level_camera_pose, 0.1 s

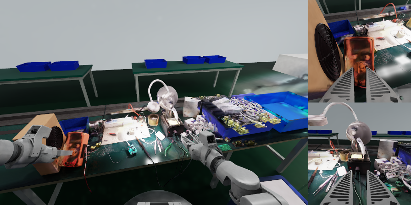R 174 498 490, -24 34 91, 97 0 26, 39. L -425 510 396, 3 79 61, 100 0 -5, 33. Base. Camera 614, 0 50 86, 100 0 0
R543625372476534591597500526039 L394628349503579561600500495033 B500500500

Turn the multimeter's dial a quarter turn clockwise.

R543625372476534591597500525039 L394628349503579561600500495027
